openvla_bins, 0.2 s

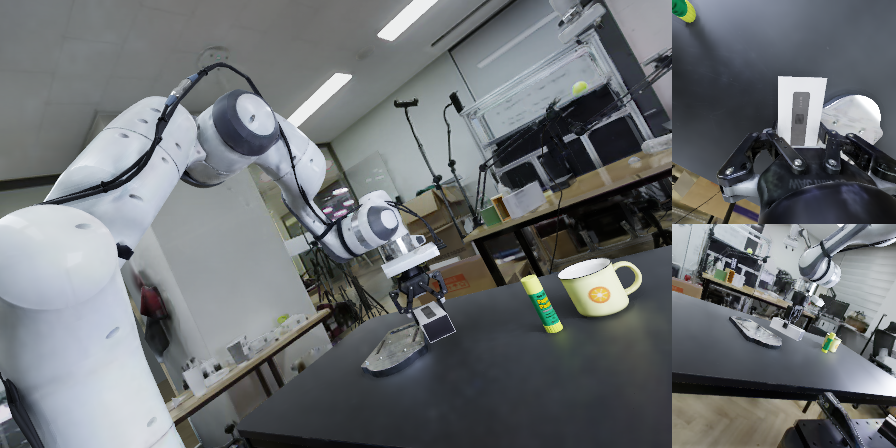R 240 236 907, 43 90 -6, -90 43 4, 65. Camera 339, -44 -90 6

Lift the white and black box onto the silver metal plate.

111 136 133 106 81 131 73
